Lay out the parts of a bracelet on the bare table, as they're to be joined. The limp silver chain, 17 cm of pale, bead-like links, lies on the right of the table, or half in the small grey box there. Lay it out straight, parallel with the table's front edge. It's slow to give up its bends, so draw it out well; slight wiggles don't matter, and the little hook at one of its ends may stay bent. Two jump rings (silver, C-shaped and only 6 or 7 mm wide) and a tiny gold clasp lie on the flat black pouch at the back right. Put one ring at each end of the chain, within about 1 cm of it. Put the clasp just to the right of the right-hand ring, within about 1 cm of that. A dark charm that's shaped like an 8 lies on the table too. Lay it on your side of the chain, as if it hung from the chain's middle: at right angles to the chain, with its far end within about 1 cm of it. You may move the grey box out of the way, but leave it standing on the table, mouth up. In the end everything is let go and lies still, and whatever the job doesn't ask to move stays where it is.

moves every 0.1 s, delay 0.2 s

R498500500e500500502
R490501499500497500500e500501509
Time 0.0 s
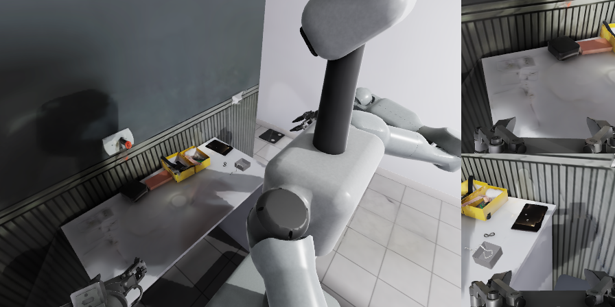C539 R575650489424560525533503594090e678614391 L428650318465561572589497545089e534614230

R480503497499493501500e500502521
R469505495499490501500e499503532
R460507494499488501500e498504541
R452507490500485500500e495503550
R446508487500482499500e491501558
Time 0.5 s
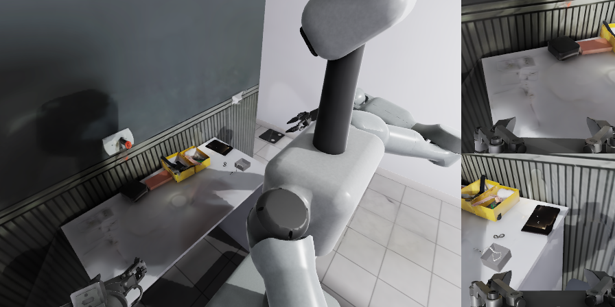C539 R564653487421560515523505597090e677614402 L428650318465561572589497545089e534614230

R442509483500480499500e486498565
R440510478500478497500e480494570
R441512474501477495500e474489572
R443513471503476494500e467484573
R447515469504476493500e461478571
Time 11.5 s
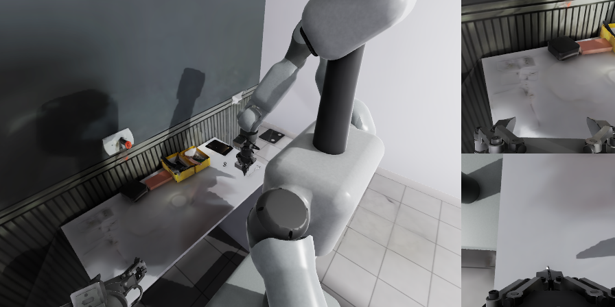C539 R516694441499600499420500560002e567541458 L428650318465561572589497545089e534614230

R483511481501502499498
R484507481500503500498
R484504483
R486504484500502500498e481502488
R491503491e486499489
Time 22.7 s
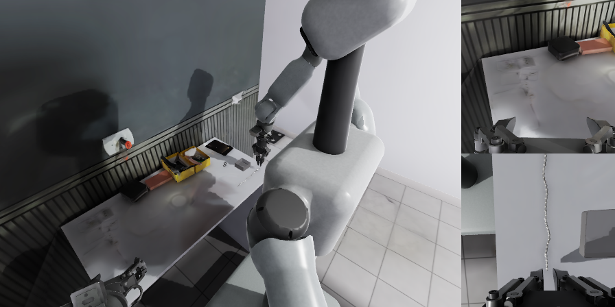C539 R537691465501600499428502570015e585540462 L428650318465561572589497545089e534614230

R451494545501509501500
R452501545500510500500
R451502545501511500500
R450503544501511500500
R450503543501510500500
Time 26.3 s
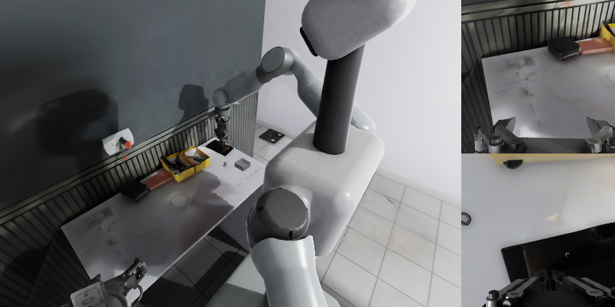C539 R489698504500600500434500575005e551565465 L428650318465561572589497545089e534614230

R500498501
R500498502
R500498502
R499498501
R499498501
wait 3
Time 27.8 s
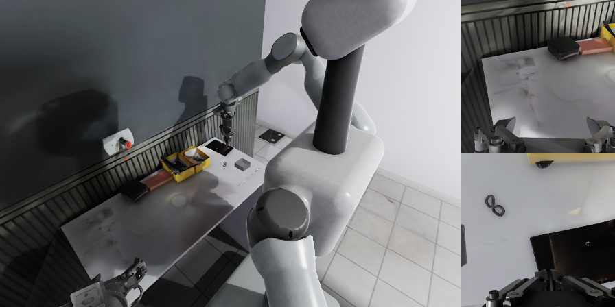C539 R501688496500600501431500572005e563551463 L428650318465561572589497545089e534614230

R556499459499496500496e550480499
R554499458499496501495
R555499459499496500495
R551505462499496500496
R547511464499496500496
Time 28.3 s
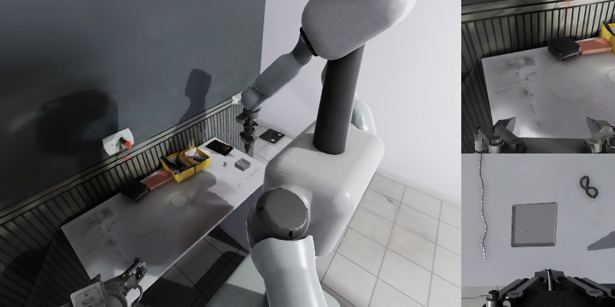C539 R529688477500600501425500566005e583541462 L428650318465561572589497545089e534614230

R531519476e523511509
R514524488e510520516
R502517495
R501508496
hold
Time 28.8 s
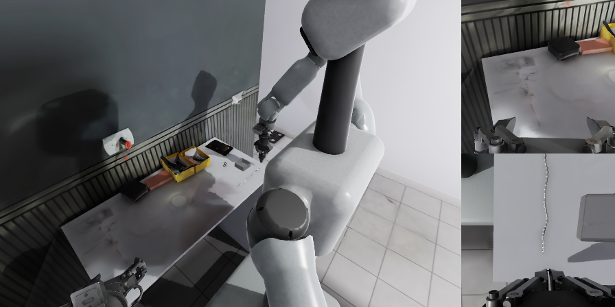C539 R541695468501600500423500564005e594542463 L428650318465561572589497545089e534614230

hold
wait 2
R498503497
R496506494
R498508495
R500508497
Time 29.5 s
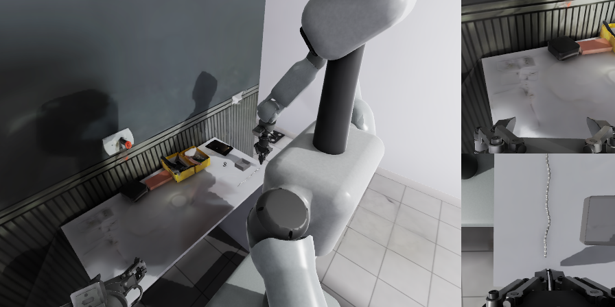C539 R540697468500600500423500564005e593544465 L428650318465561572589497545089e534614230

R501507498
R500505499
R501502500500500500514
R500500500500500500510
R500499500500500500508
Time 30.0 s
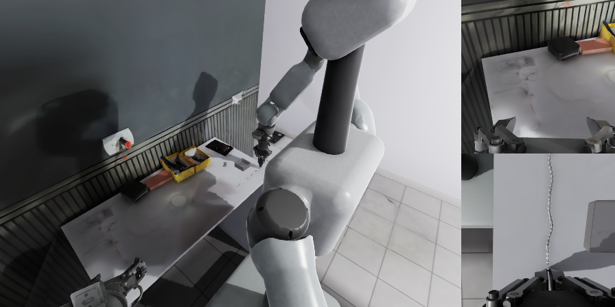C539 R540699467500600500423500564007e591545466 L428650318465561572589497545089e534614230

hold
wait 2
R500487500
R499474501
R486469514501502501500
R474470526
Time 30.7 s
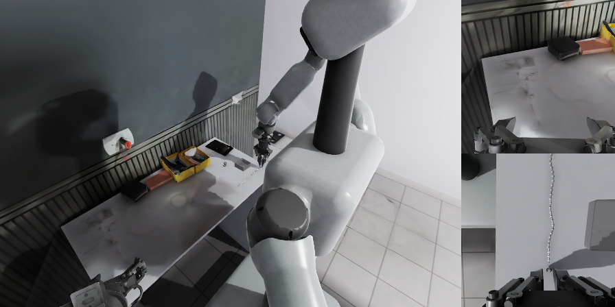C539 R540695467501600500423501564015e591544465 L428650318465561572589497545089e534614230

R462482540501503501500
R456493547501504501500
R457501548501505500500
R457502546500505500500
R456502545500504500500e465524511
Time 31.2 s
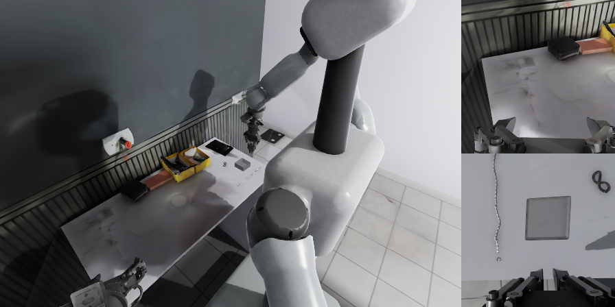C539 R524687484500600500428500569015e584544464 L428650318465561572589497545089e534614230

R457502546501504500500
R458506544501504500500
R459509542500504500500
R474517526
R488523512501501500500
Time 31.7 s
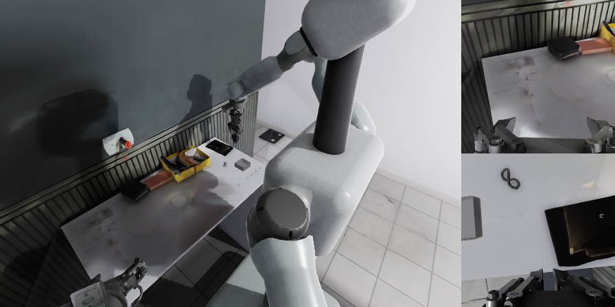C539 R504688506500600499433500574015e569554468 L428650318465561572589497545089e534614230

R498517501
R499507499
R498501500
hold
hold
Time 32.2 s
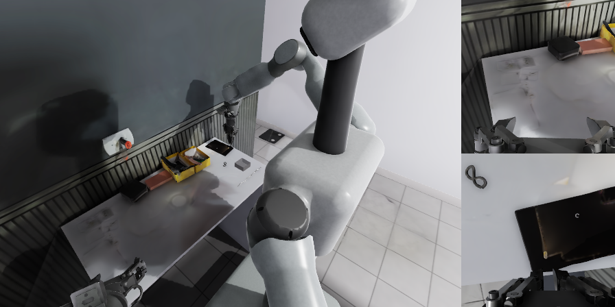C539 R501693509500600500434500575015e562561469 L428650318465561572589497545089e534614230

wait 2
R495505494500495500500
R490510488500490500500
R493512490500493499500
R499512495
R502509500
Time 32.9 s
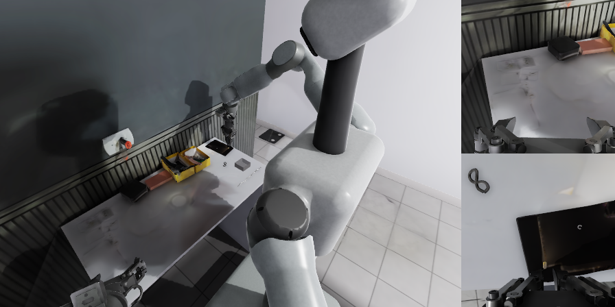C539 R498696506500600500428500569015e561562469 L428650318465561572589497545089e534614230

R501507501
R501504500
R502504499
R502503499499500500485
R502503499499500500485
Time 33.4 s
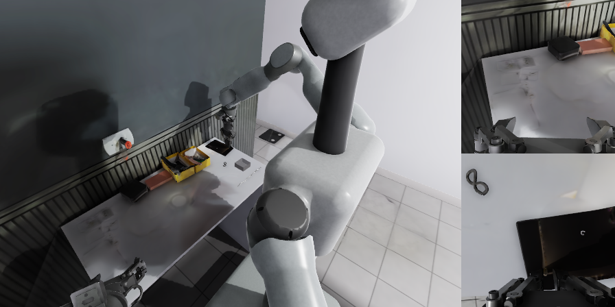C539 R497698507500600501428499569015e559564469 L428650318465561572589497545089e534614230

R503503498499500499492
R503502499
R502499499
R502496499
R502496500
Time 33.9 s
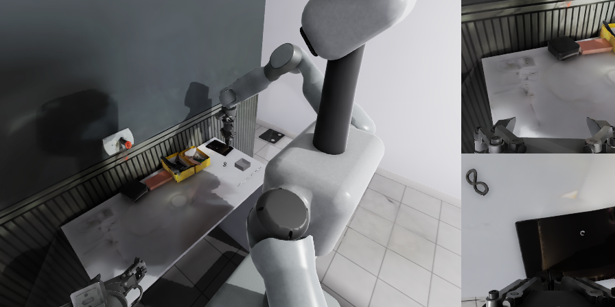C539 R498698506500600500428500569003e559564469 L428650318465561572589497545089e534614230

R500497501
R499497502
R499497502
R499497502
R499497502
R498497501
R499498501
hold
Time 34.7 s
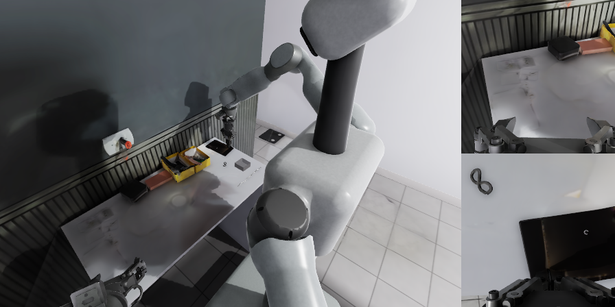C539 R498698506501600500428501569003e560563469 L428650318465561572589497545089e534614230

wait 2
R501487499
R502475498
R515471488
R530476476501499501498
R543487465500498500498
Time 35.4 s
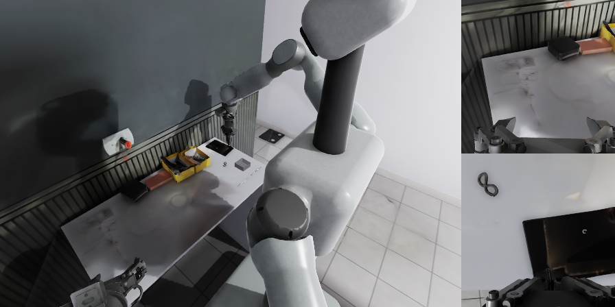C539 R500690504501600500428500569003e564558468 L428650318465561572589497545089e534614230

R547494461500498500498
R549499459499498500498
R549499458499498500498
R549499459499498500498
R548498458e548489494
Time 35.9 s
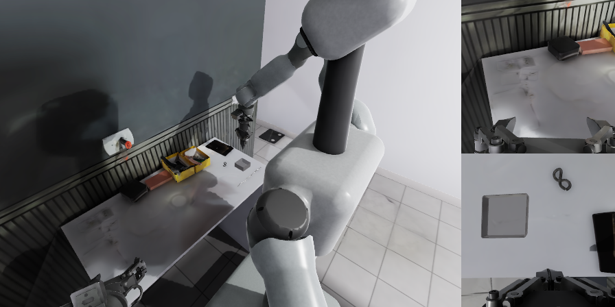C539 R523688487501600501425500566003e583546465 L428650318465561572589497545089e534614230

R544506462499498500498e543497497
R538513464
R525520477
R511522489
R503515498
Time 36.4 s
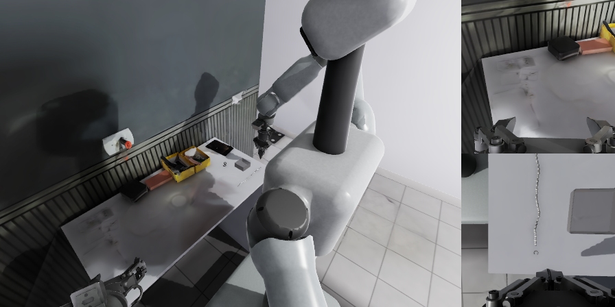C539 R542692470500600500423500564003e598543464 L428650318465561572589497545089e534614230

R502507498
hold
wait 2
R499504500
R498507498
R499508498
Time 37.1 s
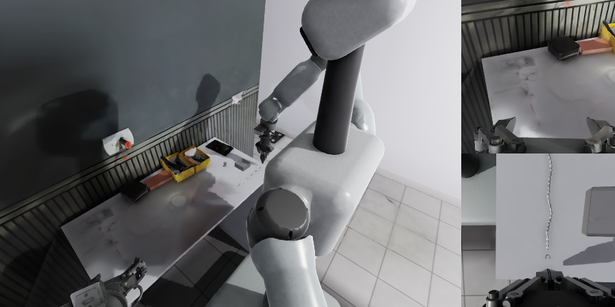C539 R543696470501600500423500564003e598546466 L428650318465561572589497545089e534614230

R500507498
R500506500
R500506500
R500503500500500500514
R500500499500500500513
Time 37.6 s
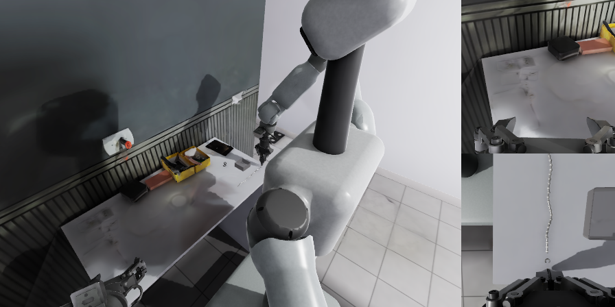C539 R542699469501600500423501564003e596548467 L428650318465561572589497545089e534614230

R500499499500500500510
hold
hold
hold
hold
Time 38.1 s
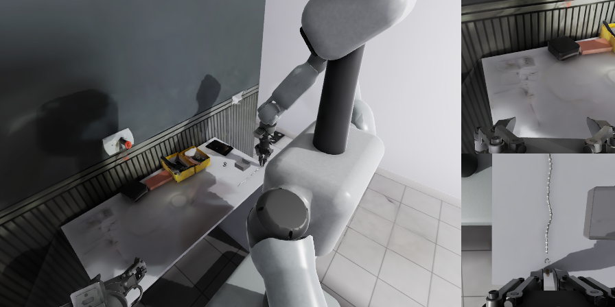C539 R542699469501600500423501564014e596547467 L428650318465561572589497545089e534614230

hold
R500486500
R499473501
R482469512501493501500
R467471521501488501500
R454482533502484501500
R448494537501481500500
R448502537501481499500
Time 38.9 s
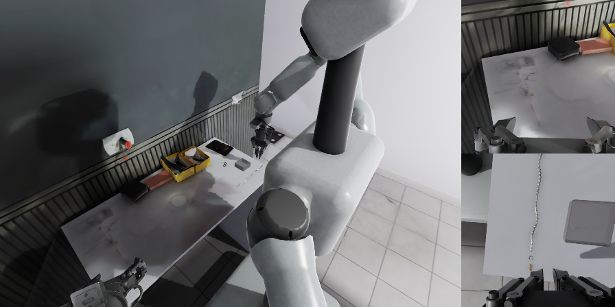C539 R532687475500600500415500552014e592544464 L428650318465561572589497545089e534614230

R447503536501481499500
R447502535501481500500
R446502536501481500500e457526506
R446503536501481499500
R445503536501481500500
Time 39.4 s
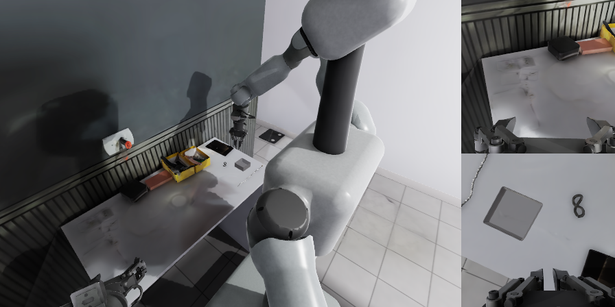C539 R506686492500600500402500520014e571551466 L428650318465561572589497545089e534614230

R447506534501482500500
R450509533501483500500
R468518521501489499500
R485525510501496499500
R497518501e496518505
